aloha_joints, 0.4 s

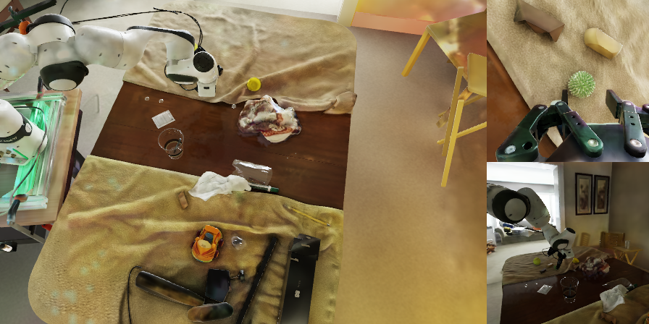R joints 1 58 17 -79 18 139 45, 712 263 44, 1 46 -89, 74 59 32, 56. Camera 785 -743 1252, 3 46 -89, 100 -7 0
[0.014, 1.015, 0.305, -1.384, 0.318, 2.434, 0.791, 0.63]

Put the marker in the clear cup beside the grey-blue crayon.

[-0.030, 0.775, 0.241, -1.505, 0.200, 2.354, 0.730, 0.28]
